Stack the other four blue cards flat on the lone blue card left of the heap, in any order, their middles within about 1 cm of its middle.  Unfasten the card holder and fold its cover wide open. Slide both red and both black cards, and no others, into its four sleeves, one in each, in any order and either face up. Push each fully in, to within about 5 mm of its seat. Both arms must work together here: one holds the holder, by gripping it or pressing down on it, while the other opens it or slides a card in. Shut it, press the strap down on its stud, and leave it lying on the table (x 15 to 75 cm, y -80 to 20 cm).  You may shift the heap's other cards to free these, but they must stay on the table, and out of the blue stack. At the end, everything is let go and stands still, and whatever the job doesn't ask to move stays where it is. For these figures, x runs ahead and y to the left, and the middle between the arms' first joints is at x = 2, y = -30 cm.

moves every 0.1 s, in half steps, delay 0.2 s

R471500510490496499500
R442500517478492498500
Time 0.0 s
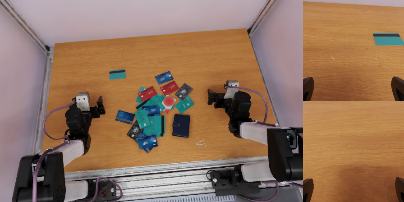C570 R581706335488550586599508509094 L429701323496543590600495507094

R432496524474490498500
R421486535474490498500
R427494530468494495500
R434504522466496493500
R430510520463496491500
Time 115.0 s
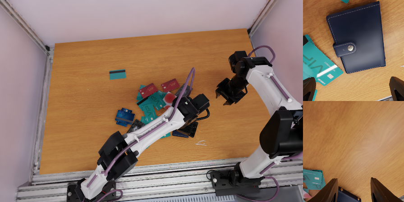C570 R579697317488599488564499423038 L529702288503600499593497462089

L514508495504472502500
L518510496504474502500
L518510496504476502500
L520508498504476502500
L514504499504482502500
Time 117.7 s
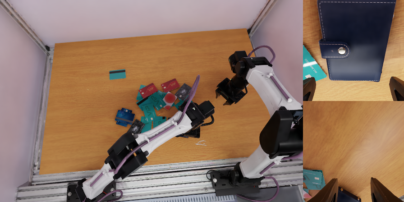C570 R579697317488599488564499423038 L533710285499600499599501485089

L499524506
L499524506
L498526504
L498528504
L498524504
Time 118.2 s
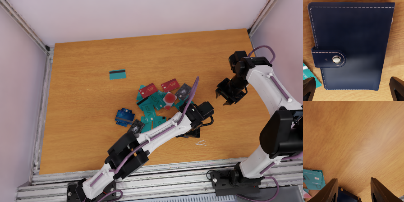C570 R579697317488599488564499423038 L534713286501600500599499485089

L498520504
L496520504
L494520501
L494518501
L494518501
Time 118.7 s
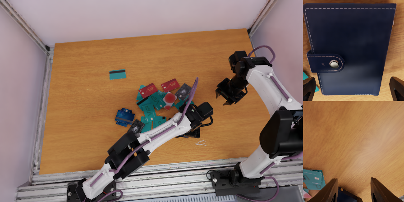C570 R579697317488599488564499423038 L534714286502600500599498485089

L492518501
L494516499
L496516498
L496514498
L498512498
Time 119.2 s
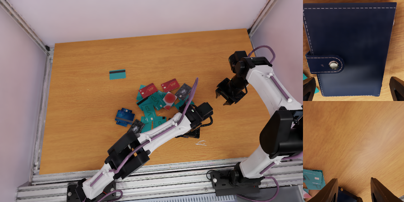C570 R579697317488599488564499423038 L534714286501600500599499483089

L498510500
L498504500
hold
hold
hold
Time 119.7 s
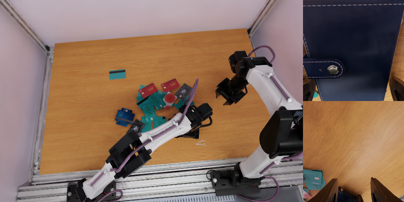C570 R579697317488599488564499423038 L534716285500600499598500483089

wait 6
L502496498500500500495
L502498500500500500495
L502498500500500500490
L502498500500500498490
L504498500500500498490
L502498500500500498492
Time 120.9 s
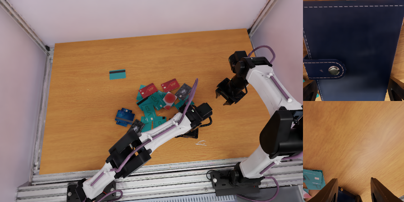C570 R579697317488599488564499423038 L533716286500600499599500483080

L502498500500500500494
L502498500500500500495
L502498500502500500495
L502488500502500498505
L502478500
L500458500
L502438500
L502432502
L504434502
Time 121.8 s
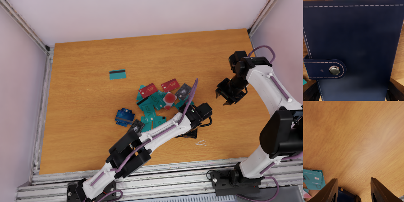C570 R579697317488599488564499423038 L533716286500600499599500483075

L498442498502516500500
L498444498502532500500
L504444500504546500500
L506450503504554500500
L508458503504560502500
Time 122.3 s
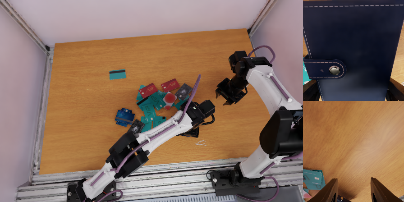C570 R579697317488599488564499423038 L534708286500600499597500474075

L508468505504562504500
L510482505503564506500
L510498503503564510500
L510506501505564512500
L512504501505564510500
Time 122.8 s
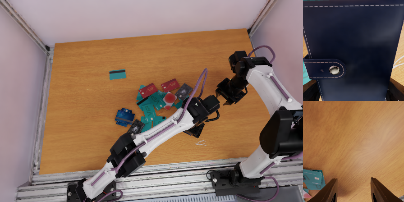C570 R579697317488599488564499423038 L537701289503600501583498444075

L514500501505566510500
L518496502505566508500
L518500502507566507500
L514504499509566507500
L512504497510566505500
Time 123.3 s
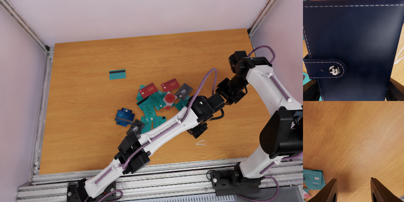C570 R579697317488599488564499423038 L541701291502600504559502419075

L518504502512566503500
L522504504512566501500
L526504506514566499500
L530506507514566497500
L530508507514566497500
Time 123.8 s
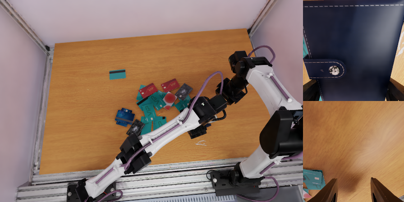C570 R579697317488599488564499423038 L543701291503600507527505404075

L532504507514566497500
L533498509514564497500
L533500509514564497500
L534504507514564497500
L534512507514566499500
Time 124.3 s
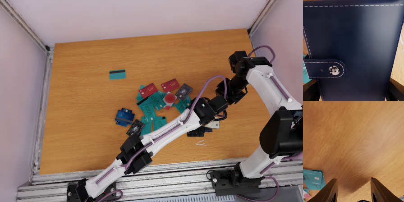C570 R579697317488599488564499423038 L545703293506599509495509401075

L534518505512566499500
L528526502510566503500
L526530502508566505500
L524530500506566504500
L522526500506566503500
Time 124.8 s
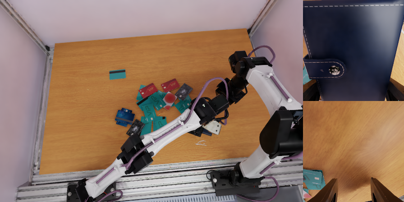C570 R579697317488599488564499423038 L549705295510599511458514410075

L518522498502566504500
L516520497500564504500
L514524497498548504500
L503530490496532506500
L497528488496518504500
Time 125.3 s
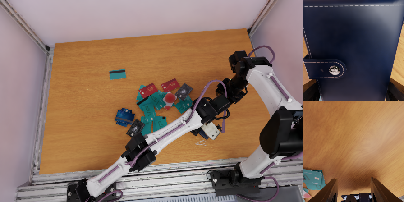C570 R579697317488599488564499423038 L553708296512599511429516431075

L499522490496510502500
L501516492498506500500
L512494499501504492500
L514494501501504492500
L512492499501504492500
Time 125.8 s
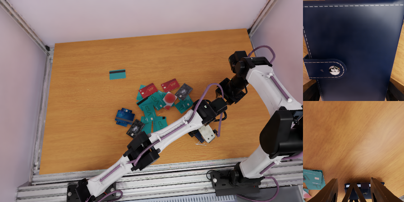C570 R579697317488599488564499423038 L550716294507600507424510435075

L512492499501504492500
L512494497501504492514
L512494499501504492500
L512492499501502494507
L506492495
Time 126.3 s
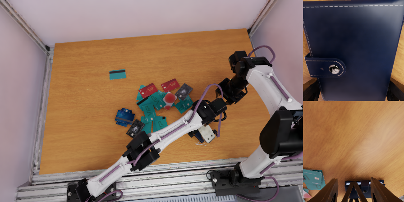C570 R579697317488599488564499423038 L551716295509599508424512436087

L506492495
L504492496
L502492498
L502494500
L502494500500502498509
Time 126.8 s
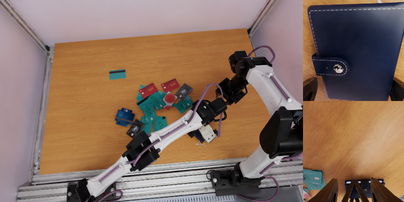C570 R579697317488599488564499423038 L552716294510599507424512436085

L502494500500500498509
L502494500500500498506
L500494500
L500496500
L500496500
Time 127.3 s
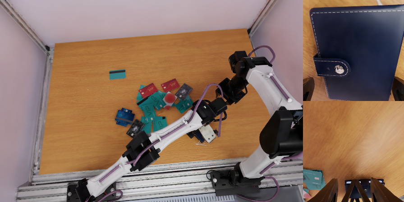C570 R579697317488599488564499423038 L552715294511599507424513436093

L500496500
L500496500
L500496500
L500496500
L500496500
L500496500
L500496500
L500496500
L500496502
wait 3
L498486498
L496474496
L496460496502500498500
L496450498504500498500
L496450500504500496500
L498454500504500494500
L496472498495486492500
L495490492487472491500
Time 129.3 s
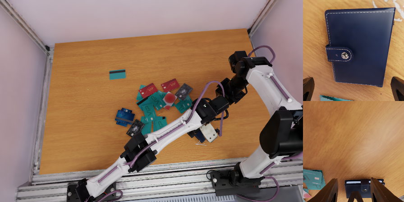C570 R579697317488599488564499423038 L552706294514599509424516437093

L495508490477460488500
L497520488473454484500
L501518494474450480500
L506510497476448474500
L518500498481446468500
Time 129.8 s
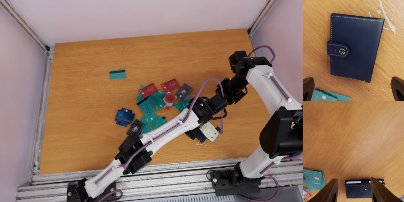C570 R579697317488599488564499423038 L549705291517598501438512422093

L520500496483446466500
L522502498485448465495
L524504500485448465495
L526504504487448463490
L526504506487446461490
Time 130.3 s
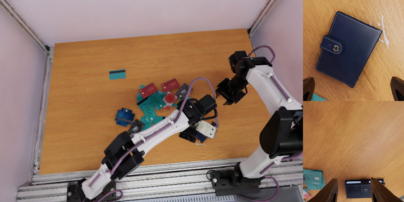C570 R579697317488599488564499423038 L547705288531595498465509407089

L526502506489448461490
L528500506491448459490
L529496509496448457490
L529498509498448458490
L529496509500448456490
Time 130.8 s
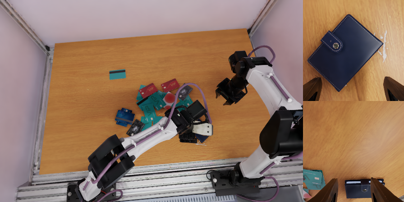C570 R579697317488599488564499423038 L546706286545589502492506400073

L531494511504448456490
R482506476502500498500 L531492509508450458490
R464510455504500494500 L533490509509454461490
R459510444507500493500 L531488513511460465490
R448500445513500491500 L527488516511460467490
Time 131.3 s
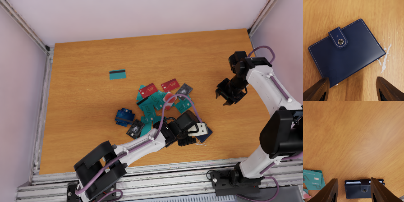C570 R578699314488598486564497423038 L546707283559579517524502403053

R450498454519504490500 L523490514513460467490
R461504459517506489500 L519490512513462471490
R460510454515506489500 L519492512513462471490
R463512461515508489500 L519490516515464471490
R465514461513508489500 L515490517515464471490
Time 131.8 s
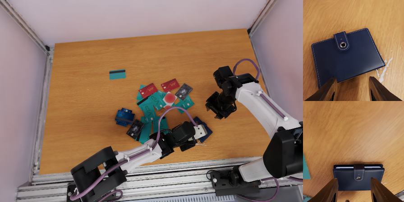C570 R566700301492599490567498426038 L547708282564570531542501409035

R476508476513508491500 L513492515512470477490
R485512487513508491500 L513492515512474479490
R491516491513508491500 L511494515512476481490
R491520489511506491500 L507502513512478483490
R493516493511506493500 L503510510509480487492
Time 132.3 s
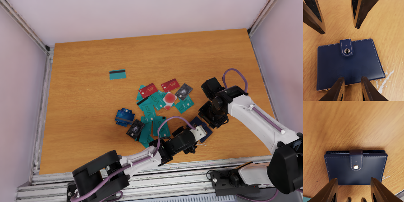C570 R560703294496600493566498425038 L549706283566562543555501416018

R494512497510506495500 L505512508509482489493
R496510500510504495500 L503514508507482491495
R496510498510504495500 L501520506507484491495
R496510496508502495500 L499526506507484493500
R498508498508504495500 L499528506504486494500
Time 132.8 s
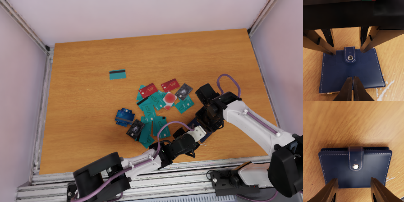C570 R558706291499600495566497425038 L549704283566556550561500421000

R500504502508504497500 L500530504504488496500
R504502504508504497500 L500532504502490498500
R506500504508502497500 L500534502502492500500
R506498504508502497500 L498536502502494500500
R506498503506502497500 L498534500
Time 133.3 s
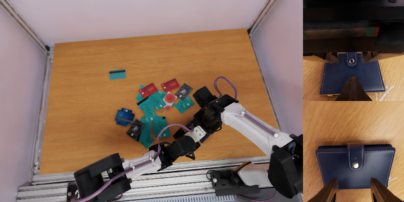C570 R557707290499600496565498424038 L549703284565553554564499423000

R504498502506502497500 L498518500
L504498502
L506488504
L504490502
L502496500
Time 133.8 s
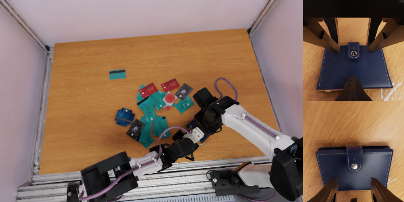C570 R558707290501600499565498424038 L549708284564553556566500425000

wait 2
R504510502498496500500 L506510501500498502500
R508518505 L510520503500496502500
R508518505498494500500 L510520503
R506522503498494500500 L510520505
R504524504498494500500 L511510507
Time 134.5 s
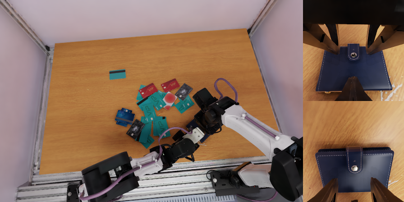C570 R558708290501600500565499424038 L549711284563554556566501425000

R504528502 L511502507
R504530502 L511504507
R504530502 L510506505
R504530502496496500500 L508508505
R504526502496496500500 L506512503
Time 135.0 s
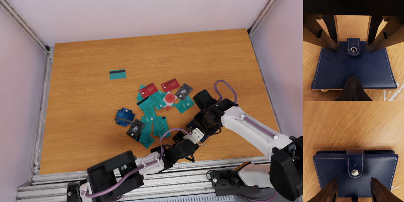C570 R558710291500600501566500425038 L549712284563553557567501425000

R504524502494496499500 L504514500
R504522500494496497500 L500516500
R504520498494496497500 L498520498
R504518498494496499500 L498520498
R504516498494496499500 L496520498
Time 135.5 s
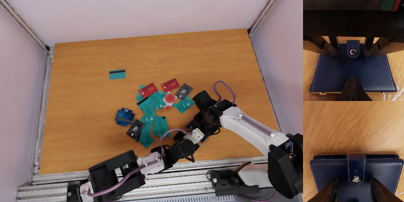C570 R558713291500600501566501425038 L550712284564552557567500426000

R504514498494496497500 L496520498
R504514496494496497500 L496520498
R504514496494498497500 L494520497
R504512496 L494520497
R504510498 L494520497
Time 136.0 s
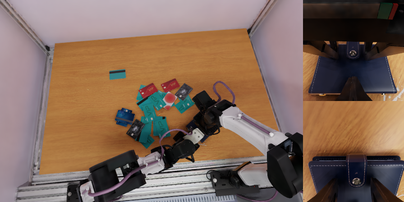C570 R558714291501600501566500425038 L550712285564551558567500426000

R504510498 L494520497497500506500
R504508498 L494518496496500506500
R504508498 L494518496496500506500
R504508498 L494518496496500506500
R504508498 L494518496496502506500
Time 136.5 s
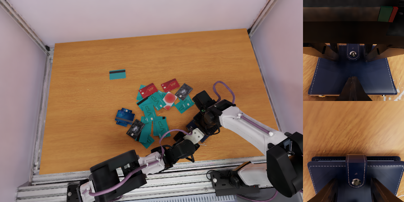C570 R558714291500600500566500425038 L551712285564550558567500426000

R504510498 L494518496497502506500
R504508498 L494518496497502506500
R504508498 L494516496497502506500
R504508498 L494516496497502506500
R504508498 L494516496497502506500
R504508498496500498474 L492518495497502506500
R504508498496500498474 L490520495497502506500
R502508500489500509482 L491520493497502506500
R502500500483500517492 L489522493497502506500
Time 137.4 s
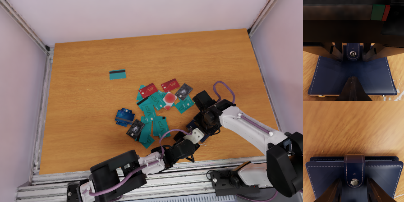C570 R558714291501600500567499425019 L551712285564550558567499426000

R500500498476498526492 L489522493497502508500
R500502498472498528492 L489522493497502508500
R500502498471498530490 L489522493497502508500
R498502498471498530490 L489522493495502508500
R498502498471498530490 L489522493497502508500
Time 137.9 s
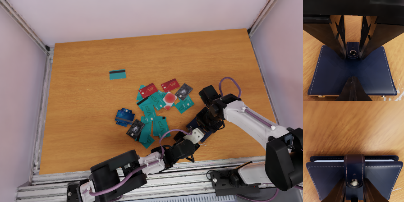C570 R559712291486598487567499425020 L551712285564550558567499426000

R498502498471498530490 L489522493497502508500
R498498498471498532490 L489520493497502508500
R498494498469498531490 L489520493497502508500
R498492498469498531490 L489520493497502508500
R498490500471498532490 L489522493497502508500
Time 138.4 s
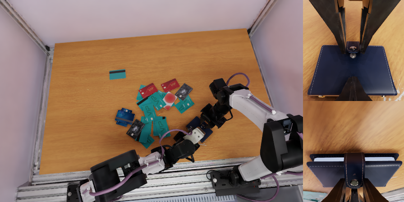C570 R559711291469591471567499425020 L551712285564550558567499426000

R498490500474498528490 L489522493497502508500
R498488500478498524490 L489520493497502508500
R500488502484498519490 L489522493497502508500
R500488504489498513490 L489522493497502508500
R498490504493500507515 L489522493497502508500
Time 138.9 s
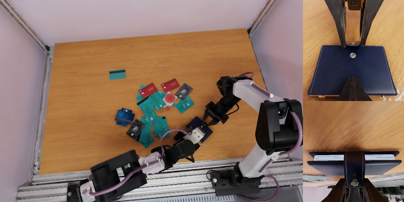C570 R560709292452576456567499426020 L551712285564550558567499426000

R498490504496500504515 L489522493497502508500
R498490504498500502513 L489520493497502508500
R496484504 L489522493495502508500
R496482506 L489520493497502508500
R496482506 L489520493497502508500
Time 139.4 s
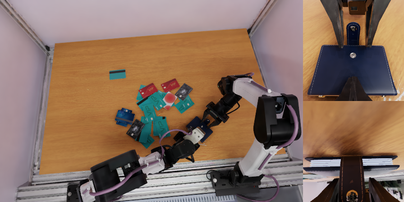C570 R561711292451574453568498426033 L551712285564550558568499426000

R494472505 L487520493497500508500
R494464503 L489520493497500508500
R492458503500502500494 L488518495497500508500
R490454505502502500494 L490518495497502508500
R492462517502502500492 L490518495497502508500
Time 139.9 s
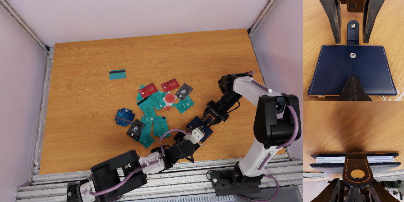C570 R561709293451574453568498426032 L551712285565549558568499426000

R496470526 L490518495497500506500
R503488530 L490516495497500506500
R512508527 L490518495497500506500
R518526522492502499500 L490516495497500508500
R524534520494500499500 L490516495497500508500
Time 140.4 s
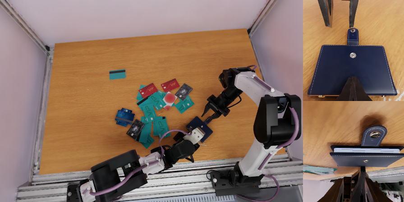C570 R561706300451575457567501426025 L551712285565549558568499426000

R506520527 L490516495497500508500
R485506529 L490516495497500508500
R471496532 L490516495497500508500
R477494516 L490516495497500508500
R480494500516466519500 L490516495497500508500
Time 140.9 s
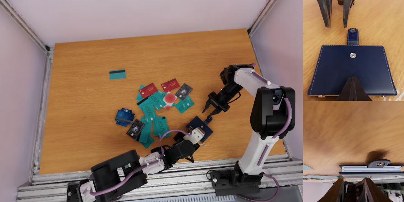C570 R563710306451576457567502426025 L551712285565549559568499426000

R489496491535436537500 L490516495497500508500
R491496491555406555500 L490516495497500508500
R491496493569390566500 L490516495497500508500
R491496493574380571500 L490516495497500508500
R490496495578376573500 L490516495497500508500
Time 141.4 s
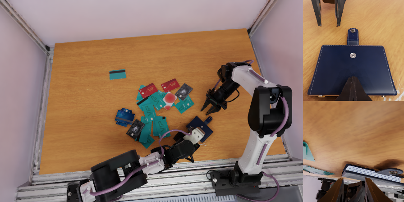C570 R562710307451576457585529455025 L551712285565549559568499426000

R490496495580374575500 L490516495497500508500
R490496495582372575500 L490516495497500508500
R487500487559406557500 L490516495497500508500
R486502481537438537500 L490516495497500508500
R484504475518468520500 L490516495497500508500
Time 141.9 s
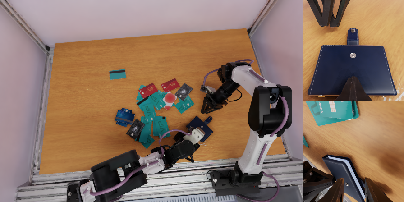C570 R561710307451576457568564535025 L551712285565549559568499426000

R482504470509482513500 L490516495497500508500
R482502472505490508500 L490516495497500508500
R482498478507494507500 L490516495497500508500
R482494480508496505500 L490516495497500508500
R483490487508498505500 L490516495497500508500
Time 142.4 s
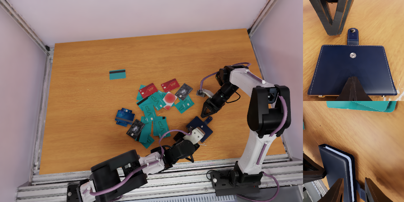C570 R560713303451574453558567546025 L551712285565549559568499426000

R485484493510500505500 L490516495497500508500
R486484499508500505500 L490516495497500508500
R488484497508500505500 L490516495497500508500
R488484497506500504500 L490516495497500508500
R488484497506500504500 L490516495497500508500
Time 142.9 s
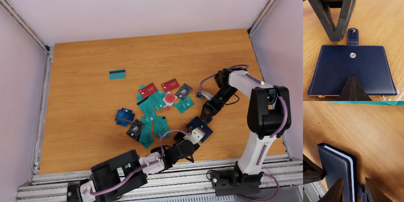C570 R560714302452574454557567547025 L551712285565549559568499426000

R488484497506500504500 L490516495497500508500
R490488497 L490516495497500508500
R492494499 L490516495497500508500
R496500500 L490516495497500508500
L490516495497500508500
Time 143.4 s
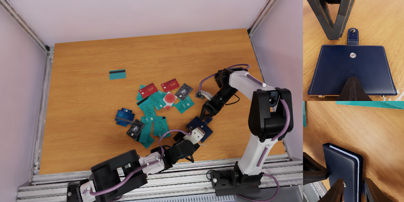C570 R559711301451575456556566550025 L551712285565549558567499426000

L490516495497500508500
L490516495497500508500
L490516495497500508500
R498506498 L490516495497500508500
R496510496 L490516495497500508500
R495510494 L490516495497500508500
R491510491 L490516495497500508500
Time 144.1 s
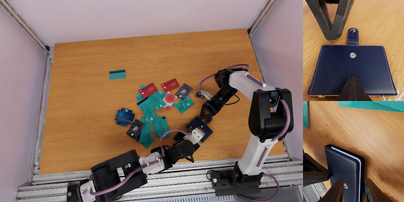C570 R558712301450575456556566550025 L551712285565549559568499426000

R487506491 L490516495497500508500
R485502491 L490516495497500508500
R487500493 L490516495497500508500
R488496495 L490516495497500508500
R492492499 L490516495497500508500
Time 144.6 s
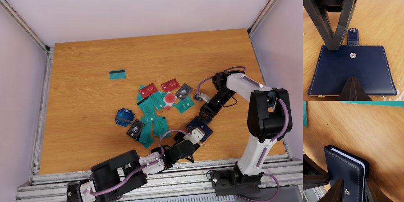C570 R556713298451574454555567550025 L551712285565549558567499426000

R494490499 L490516495497500508500
R494486499 L490516495497500508500
R494482499 L490516495497500508500
R492478497 L490516495497500508500
R492474497 L490516495497500508500
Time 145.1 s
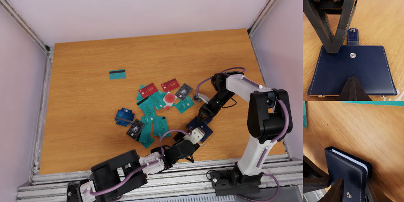C570 R556713298451575455556567550025 L551712285565549559567499426000

R489468493 L492512497495500508500
R487464491 L496508498495500508500
R483460485 L498504498495500508500
R481456482 L502500500495500508500
R476452476494502501500 L494492496497500508500
